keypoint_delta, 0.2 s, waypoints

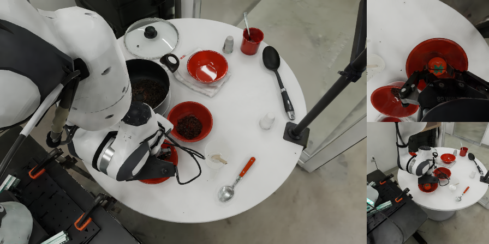R -110 835 276, 0 100 0, -100 0 -10, 61. Camera 871, -1 89 45, 100 1 0

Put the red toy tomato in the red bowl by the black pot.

R504508503507500500492500498
